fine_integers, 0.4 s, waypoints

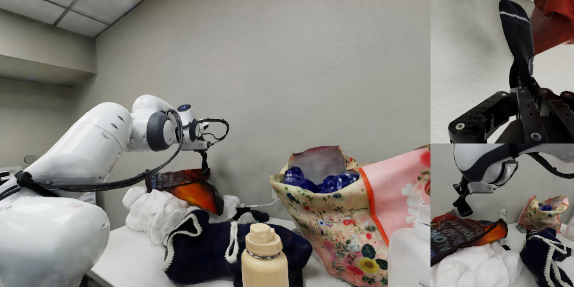R 854 383 364, 68 30 -67, -43 90 -3, 9. Camera -74 -425 437, 79 61 -2, 61 -79 -6
85449,38254,36353,-5277,22564,1939,913

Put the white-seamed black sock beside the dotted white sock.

86693,39773,26626,-5310,22780,2053,0
